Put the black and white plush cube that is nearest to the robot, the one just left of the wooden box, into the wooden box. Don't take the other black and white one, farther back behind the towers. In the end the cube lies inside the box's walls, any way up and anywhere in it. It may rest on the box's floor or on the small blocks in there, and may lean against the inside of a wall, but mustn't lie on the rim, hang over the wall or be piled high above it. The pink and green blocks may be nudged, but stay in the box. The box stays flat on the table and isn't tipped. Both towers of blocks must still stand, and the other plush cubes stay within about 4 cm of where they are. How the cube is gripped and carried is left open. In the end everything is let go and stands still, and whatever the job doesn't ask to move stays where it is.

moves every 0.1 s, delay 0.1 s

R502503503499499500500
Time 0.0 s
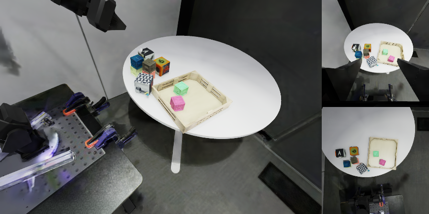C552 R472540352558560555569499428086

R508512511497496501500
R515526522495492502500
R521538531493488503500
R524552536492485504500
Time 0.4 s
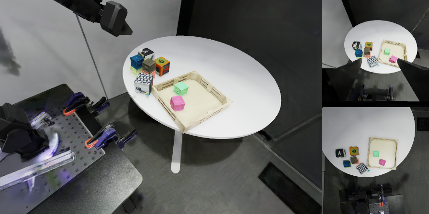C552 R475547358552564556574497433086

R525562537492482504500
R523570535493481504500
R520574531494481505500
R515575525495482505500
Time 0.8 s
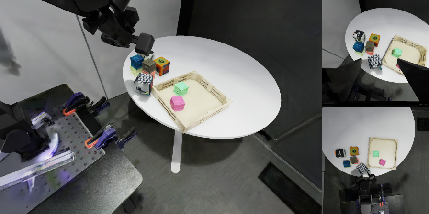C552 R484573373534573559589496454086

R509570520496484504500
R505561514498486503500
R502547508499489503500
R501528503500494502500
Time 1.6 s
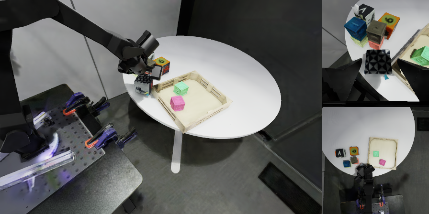C552 R487605380513578562597501477086

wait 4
R499504503
R498509506
R498508505
R500508503
R501508504
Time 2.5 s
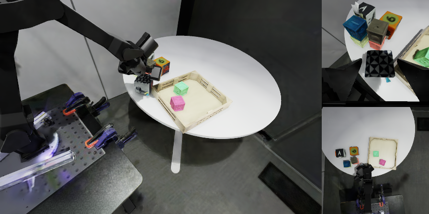C552 R487607382513577562597501478086

R500509505
R501508504
R501507504
R500507504
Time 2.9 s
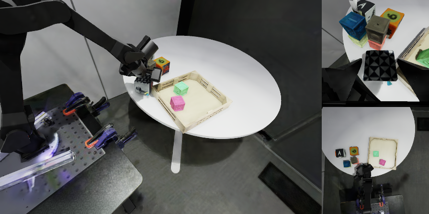C552 R487610384513577562597501477086

R501505503
R501505502
R501504502
R501505502
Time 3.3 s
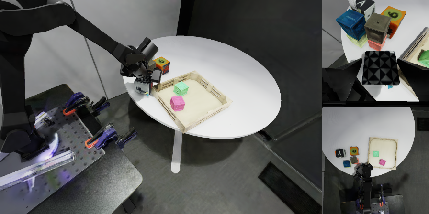C552 R487612385513577562597501477086

R500505502
R500504502
R500505502
R501504502
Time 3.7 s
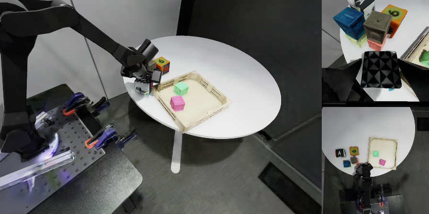C552 R488614386513577562597501477086

R501504502
R501504502
R500505502
R501504503
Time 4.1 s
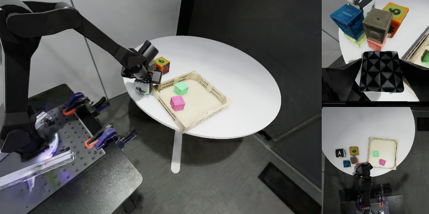C552 R488616387513578562597501477086

R501502502
R500502501499500500469
R500501501499500500469
R500500501499500500482
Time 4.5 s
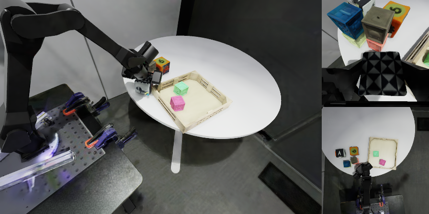C552 R488617387513578562597501477072

R500501500500500500486
R500501499500500500487
R500501499500500500487
hold
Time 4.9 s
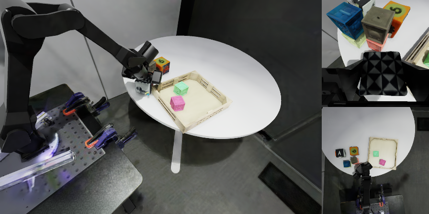C552 R488617388513578561597501477069

hold
R500483499500502500490
R499465499500504501490
R504450498500508500490
R509444496500511499490
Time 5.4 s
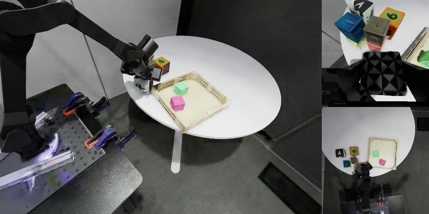C552 R488609387515578560596502474068

R520446490500515500490
R527449487501517500490
R518471491500511500490
R507490497500504500490
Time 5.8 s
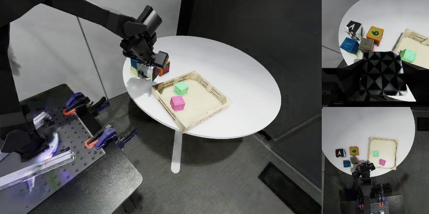C552 R497587383528578556588501453068

hold
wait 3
R500498501
R505499499500502500490
R520500497500506499490
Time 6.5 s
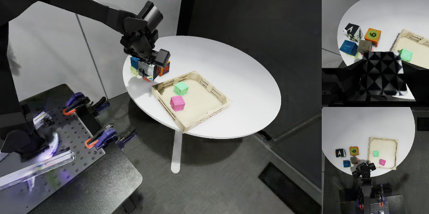C552 R497588383528578556589501454068

R539501493500511499490
R557503488501516499490
R568505482501520498490
R574509475501523498490
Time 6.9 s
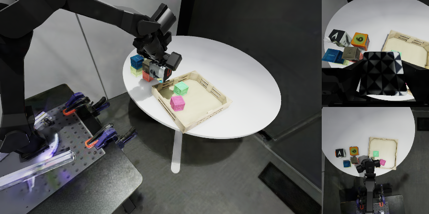C552 R517589379539577550578501437068

R575511468502524498490
R572511462502523498490
R563513461502521498490
R552511463502518498490
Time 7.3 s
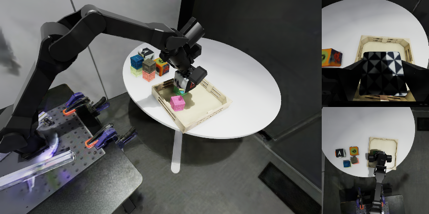C552 R546594365556575536554500416068

R538510470501514499490
R523506481501509499490
R509503493501504500490
R501502499
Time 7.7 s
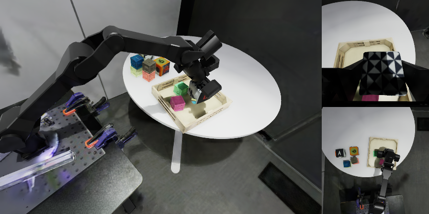C552 R557597356561574528541501409068

hold
hold
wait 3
R501505501
R501512501499500500490
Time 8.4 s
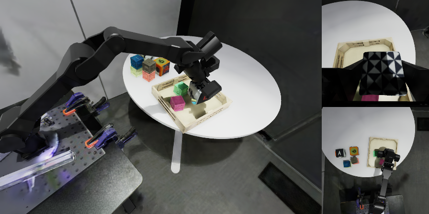C552 R557598357561574528542501409068

R502515500
R500517500499500501490
R501515500
R501513500499500501490
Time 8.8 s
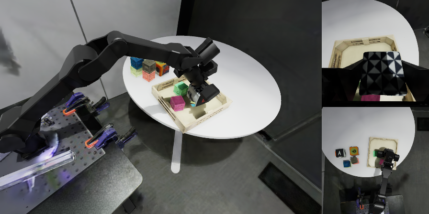C552 R557603357560575528542501409068

R501512500
R501509500
R501509500500500501490
R500510499
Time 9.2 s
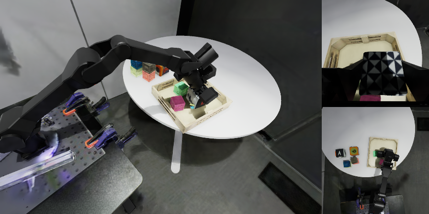C552 R557607357560575528542500409068

R501507499
R501507500
R501508500499500501490
R501506500
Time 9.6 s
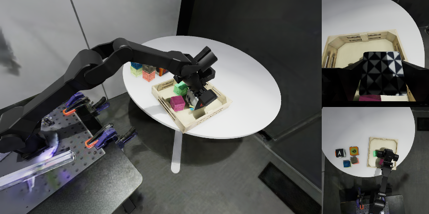C552 R557610357559576527542500409068

R501506500
R500506499
R500505499
R501505499
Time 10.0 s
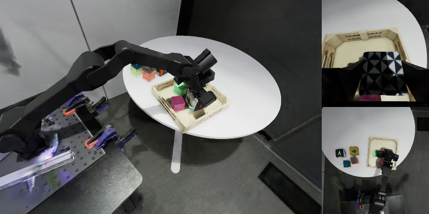C552 R557612357558576527542500409068

R501504499
R500505500
R500506500499500501490
R501506500
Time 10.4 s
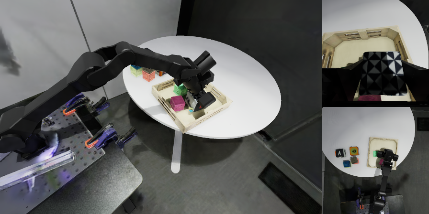C552 R557614357558576527542500409068

R501506499
R501504500
R500502500
hold
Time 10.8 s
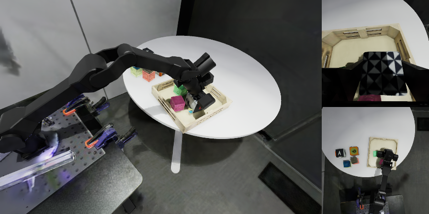C552 R558615357558577527542500409068

hold
hold
R499502499
hold
hold
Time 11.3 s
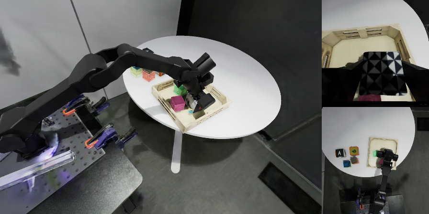C552 R558615357558577527542500409068

R500500500500500501519
R501501500500500501520
R500499502500500500514
hold
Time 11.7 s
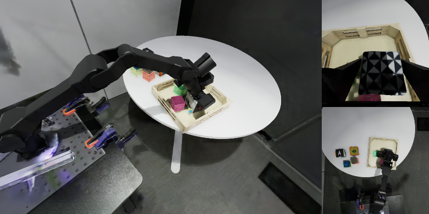C552 R558616357557577526542500409088

hold
hold
hold
hold
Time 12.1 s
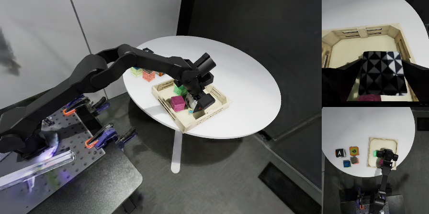C552 R558616357558577526542500409084

R495486497
R489472495
R479461491
R473454489
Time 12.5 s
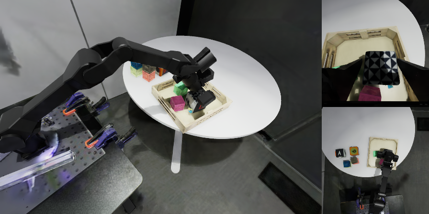C552 R554606356558577526542500409084

R469455487
R469456486
R481475491
R493493497
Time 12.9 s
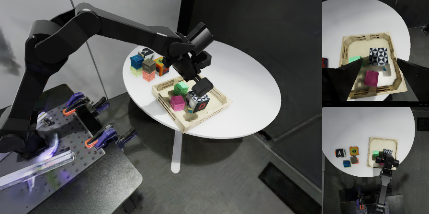C552 R544589351558577526541500409084

R499502500
R499502500
hold
hold
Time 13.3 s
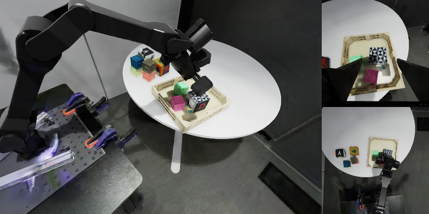C552 R543590350558577526541500409084

hold
hold
hold
hold
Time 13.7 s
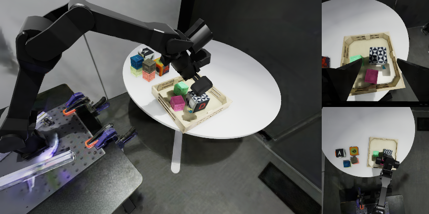C552 R543590350558577526541500409084

hold
hold
hold
hold
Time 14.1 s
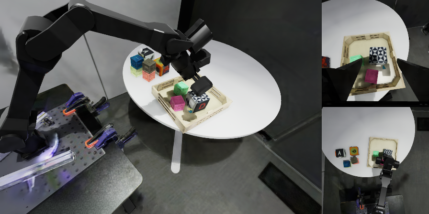C552 R543590351558577526541500409084

hold
hold
hold
hold
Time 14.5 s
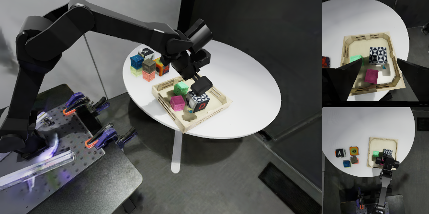C552 R543590351558577526541500409084

done
